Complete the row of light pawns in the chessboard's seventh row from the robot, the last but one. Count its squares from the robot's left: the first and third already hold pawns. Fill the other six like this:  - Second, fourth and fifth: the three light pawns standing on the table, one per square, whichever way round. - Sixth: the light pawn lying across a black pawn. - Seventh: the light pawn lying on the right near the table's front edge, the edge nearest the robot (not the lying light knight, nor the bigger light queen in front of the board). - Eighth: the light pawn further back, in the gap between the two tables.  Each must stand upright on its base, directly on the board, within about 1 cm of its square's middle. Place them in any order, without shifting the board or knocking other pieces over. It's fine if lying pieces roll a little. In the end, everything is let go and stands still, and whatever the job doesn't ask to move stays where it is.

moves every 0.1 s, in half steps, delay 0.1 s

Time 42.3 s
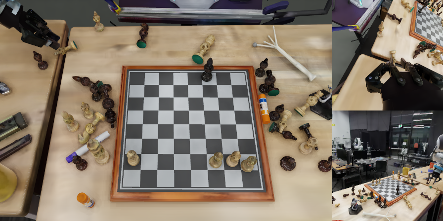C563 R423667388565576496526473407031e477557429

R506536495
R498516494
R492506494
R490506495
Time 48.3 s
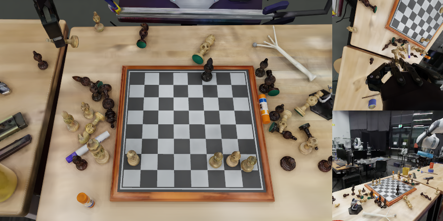C563 R443624354500598480540482410021e517531456

R556484470490504522490
R557490461488504523490
R566492448487502527490
R559496462491502521490
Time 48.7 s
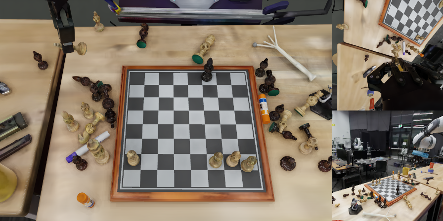C563 R449621346487596474541482411021e521530459

R559506462491502521490
R557514459488502523490
R560522450487504527490
R552520465490502519490
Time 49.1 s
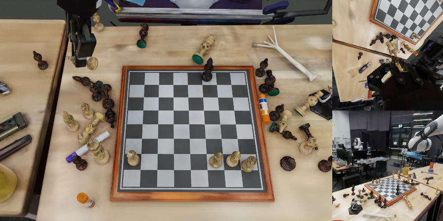C563 R457621337475592470544483412021e523530459

R551528461491502521490
R544532456490504522490
R546540446490504528490
R538536459490504519490
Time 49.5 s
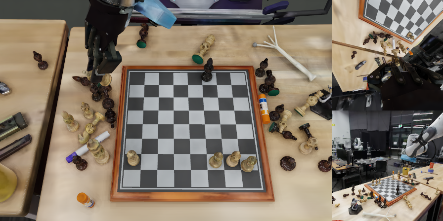C563 R465624329463586465546484412021e524530456

R538538456490504519490
R537536452489504520490
R544536441488504526490
R535528449490502519490
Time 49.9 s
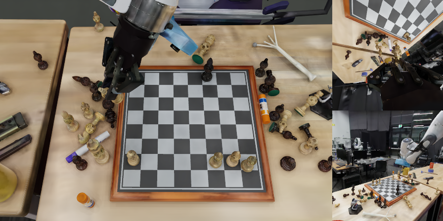C563 R472630323452579461547486413021e523531450

R535530443490504519490
R531530438490506522490
R539532429488506529490
R534526441491506521490
